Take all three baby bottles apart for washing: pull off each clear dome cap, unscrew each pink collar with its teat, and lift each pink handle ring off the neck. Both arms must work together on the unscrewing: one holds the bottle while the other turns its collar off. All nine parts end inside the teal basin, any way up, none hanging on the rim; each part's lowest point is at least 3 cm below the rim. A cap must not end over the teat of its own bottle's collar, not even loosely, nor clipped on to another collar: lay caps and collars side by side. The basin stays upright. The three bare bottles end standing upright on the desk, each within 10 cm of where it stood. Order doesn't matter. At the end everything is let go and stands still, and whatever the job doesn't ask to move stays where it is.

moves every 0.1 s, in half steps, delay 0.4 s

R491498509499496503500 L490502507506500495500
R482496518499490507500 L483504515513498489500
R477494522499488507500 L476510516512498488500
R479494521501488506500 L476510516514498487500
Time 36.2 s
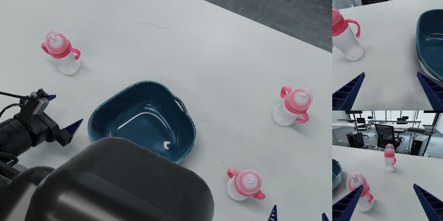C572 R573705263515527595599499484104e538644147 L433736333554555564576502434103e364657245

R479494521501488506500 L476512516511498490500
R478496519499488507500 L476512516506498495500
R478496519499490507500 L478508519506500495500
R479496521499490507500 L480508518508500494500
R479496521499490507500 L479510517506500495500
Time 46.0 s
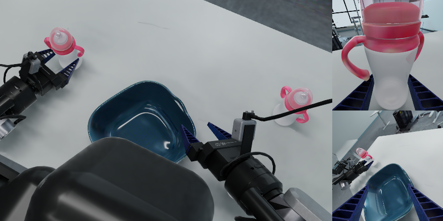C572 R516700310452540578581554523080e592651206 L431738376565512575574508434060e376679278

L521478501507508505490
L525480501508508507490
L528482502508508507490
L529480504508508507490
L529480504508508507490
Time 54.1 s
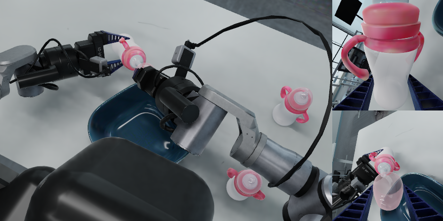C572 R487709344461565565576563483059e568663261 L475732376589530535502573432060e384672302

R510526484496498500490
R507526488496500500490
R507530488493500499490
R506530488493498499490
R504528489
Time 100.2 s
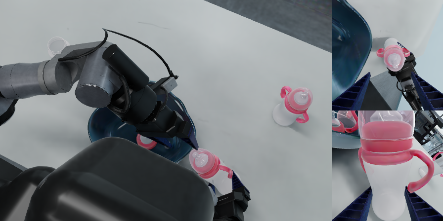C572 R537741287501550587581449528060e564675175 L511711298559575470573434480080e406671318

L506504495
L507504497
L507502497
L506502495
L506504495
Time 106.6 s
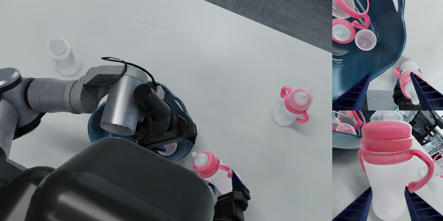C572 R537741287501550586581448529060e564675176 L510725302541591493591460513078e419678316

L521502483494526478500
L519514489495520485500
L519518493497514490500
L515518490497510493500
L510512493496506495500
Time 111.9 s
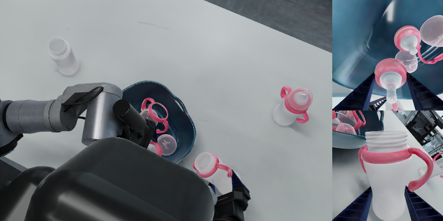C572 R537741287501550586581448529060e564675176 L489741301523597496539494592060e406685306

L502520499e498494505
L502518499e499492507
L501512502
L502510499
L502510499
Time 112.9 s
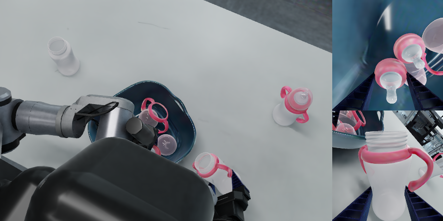C572 R537741287501550586581448529060e564675176 L488750301517599502548490587060e409684308

hold
hold
hold
hold
hold
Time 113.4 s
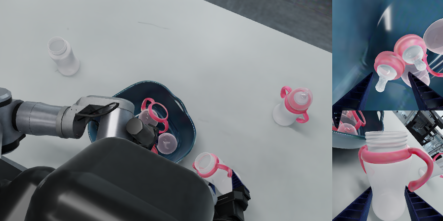C572 R537741287501550586581448529060e564675176 L488751301517599502547490587069e409684307

hold
L500474500498500496500
L497448499497502495500
L528422502492502484500
L557410499484504472500
L572414501484504472510
L571426499486502476510
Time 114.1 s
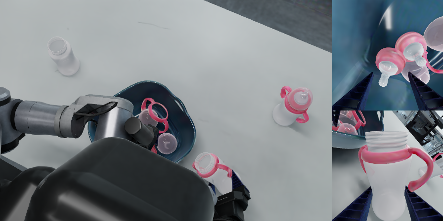C572 R537741287501550586581448529060e564675176 L488747301518598501548491587069e409684308

L573436494486502476506
L567446492487502477500
L566458486484504476500
L564470480483504475500
L537486489490500485500
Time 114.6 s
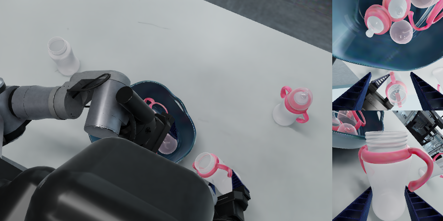C572 R537741287501550586581448529060e564675176 L503727299538592487549492587078e411681312

L528506489489500486500
L532516484487502482500
L528522484486500485500
L519516489490500489500
L514516491
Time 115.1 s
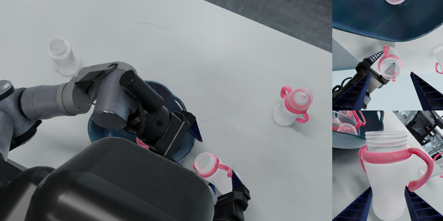C572 R537741287501550586581448529060e564675176 L517719295554581475550493586078e415683310

L512514492
L511514495
L510512497
L507510497
L507508497
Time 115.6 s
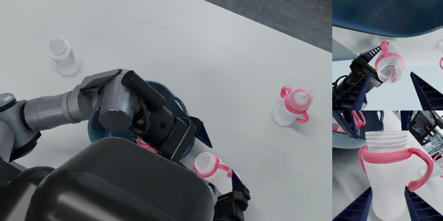C572 R537741287501550586581448529060e564675176 L523723292561573469550494586078e414688305

L507508497
L506508499
L504506500
L504504500500500500460
L502502499500502500460
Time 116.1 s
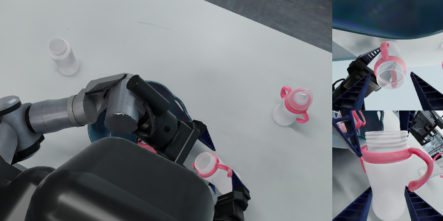C572 R537741287501550586581448529060e564675176 L525726290561573469550495586078e416689304

L503500501500500500460
L501500502500500500460e504506494
L501500502500500500460
L499500503500500500460
hold
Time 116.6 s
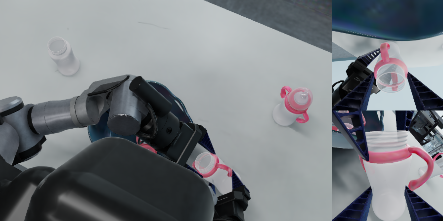C572 R537741287501550586580448529060e564675176 L526727290561573469550495586064e417689304

hold
L494492505
L486482509
L482478509
L482478509
L482478509
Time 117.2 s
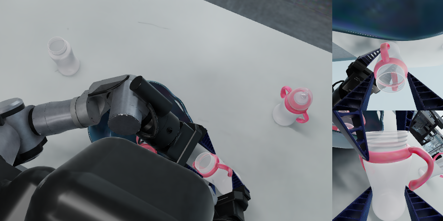C572 R537741287501550586580448529060e564675176 L526727290561573469551495586064e417690303

L482478509
L482480509499498498490
L482480509
L482480509
L482478509
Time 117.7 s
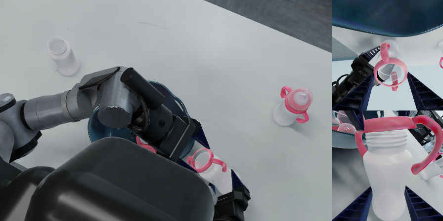C572 R537741287501550586580448529060e564675176 L521722293561573469551495586064e414687305

L482478509
L486484507
L484486508499500498490
L480486510
L477486513499498498490
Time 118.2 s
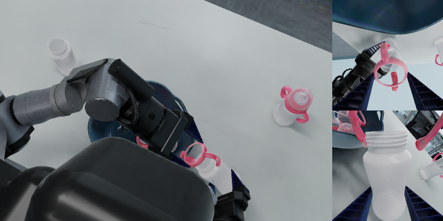C572 R537741287501550586580448529060e564675176 L517716295562572469550495586064e410685307

L477486511
L477486511499498498490
L481488511
R504498498504502505490 L478498509503498501490
R507496497509506509490 L473504504504498505490
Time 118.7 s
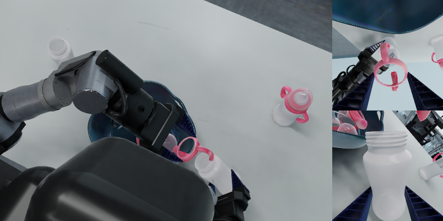C572 R537741287501550586580448529060e564675176 L512712297563571469549495587064e405683307

R512502492507508510490 L470508503505500506490
R513502494507508510490 L471508505508500507490
R514500493507506510490 L469508506508498507490
R514502493507506510490 L472510502506498508490
R514502493507508510490 L474514501507500510490
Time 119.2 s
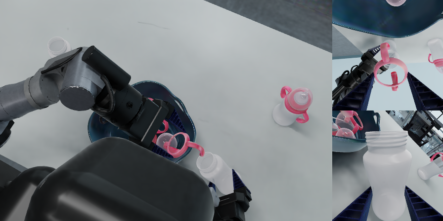C572 R537740287501546589584451525060e562675173 L506711300562572471548494588064e400681306

R514502491507508510490 L473516500507500510490
R514502491507506510490 L473518500507500510490
R516504492505506511490 L474518497507500510490
R516506492505508511490 L476518496507500510490
R516504492507508510490e430510483 L476520496508500512490
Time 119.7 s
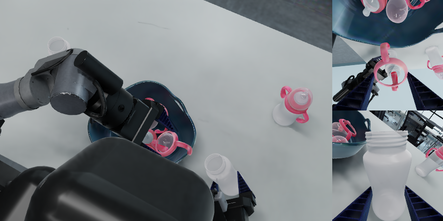C572 R540739287502539592589458516060e554675168 L499714301557579476547492588064e396679306

R515506490506508508490e494500496 L477522498508500512490
R517508490506508508490 L477520498510500511490
R509504496506504508490 L477520498510500511490
R509506496507504510490 L480522494509502514490
R513506494510506511490 L480524494509500514490
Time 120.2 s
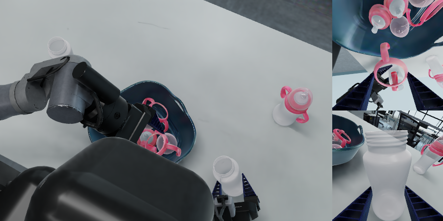C572 R543738286504532594594467508060e544676164 L493719301550585483547490588064e394677306

R512508492510506511490 L482522495511500513490
R510506493508506512490 L482524495509502514490
R513510494509508514490 L487524495509502514490
R515512495512510516490 L488524497511500514490
R514514493512510516490 L489524496511500514490
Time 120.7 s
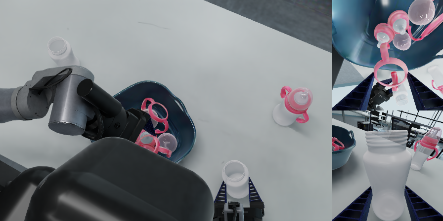C572 R547739285507525597597477499060e553675167 L488724301540591491548488587064e394677307

R508510494506506508490 L496514495506502508490
R503510496505504506490 L498514496505502506490
R504510498506506508490 L498518501507500510490e519494517
R504512498506506508490 L498520496505500511490e524490522
R504510498506504508490 L496518502507500510490
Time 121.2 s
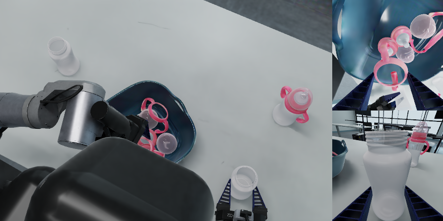C572 R550741283512517598599491489060e557677171 L484730301528596499549486586064e399679308

R504510498505504506490 L496516500506500508490
R502508499504504505490 L499514498505502506490
R501508497503502505490 L500512500505500506490e518488518
R502504499 L500508500e510480522
R500504500 L499506503
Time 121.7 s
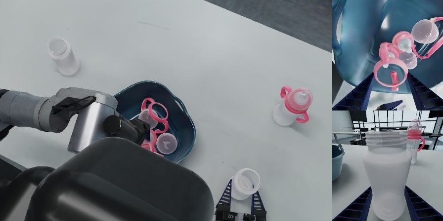C572 R551743283516512598599500484060e556680173 L483735301521598505550485585064e404678311

R502504499 L497510499
R499506498 L500510500
R500504500 L499510498e500488509
R500504500 L500510500e501486511
R500504500 L498510501
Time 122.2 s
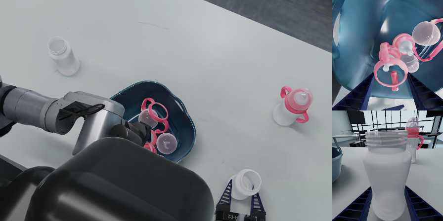C572 R551744283517511598598503483060e555681175 L484737301518598508551484585064e407677314

R499506498 L500510500
R499506498 L500510500
R502506499 L499510498
R500504500 L501510497
R500504500 L502510499
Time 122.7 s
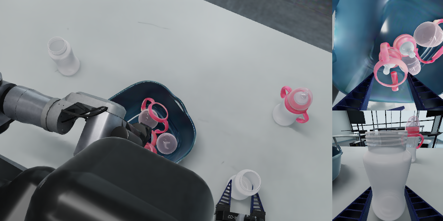C572 R551745283517511598598503483060e555682175 L484740301518598508551484585064e407675315

L501506497e500494504
Le501494506
R499500498502500499531 L498498501500502500514
R499500498502500499531 L497498499500500500513
R499502498500500500525 L500498500500500500510
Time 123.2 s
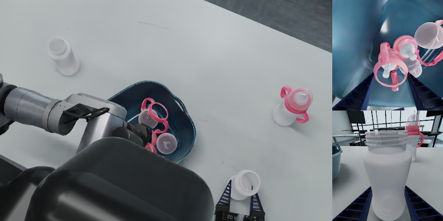C572 R551746283517511598598503483060e555682176 L484742301518598508551484585064e406676314

R499500498500500500507
hold
hold
hold
hold
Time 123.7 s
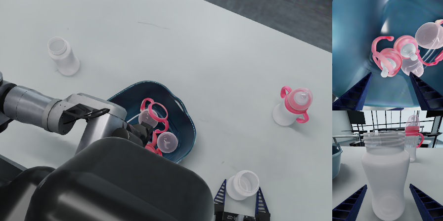C572 R551746283517510598599503483089e555683176 L484742301517598508551484585075e406675315

R498498487 L500496500
R497498475 L500492500
R496498469 L498490501
R495498471 L498492501
R495496471501498502500 L498492501
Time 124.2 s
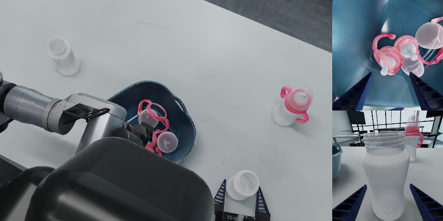C572 R551746282517510598599503483089e555682176 L484742301517598507551485585075e406675315

R495496471501494502500 L498490501
R497496470501492502500 L496488502
R499496470503490501500 L496490502
R499498470503490501500 L498490501e502484513
R504494476503488501500 L498490501e500480513
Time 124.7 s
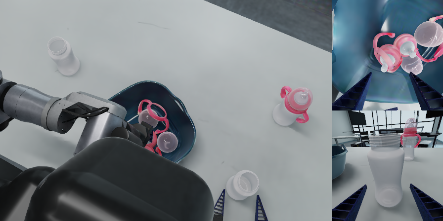C572 R550745275515509598599503484089e556679173 L484740301518598507551485585075e407674316

R508486480503486501500 L498490501499502498500
R513484481503486501500 L497490499
R511482481504486503500 L498488501499500498500
R511484481505486502500 L498490501
R515484490504486500500 L500490504498500496500
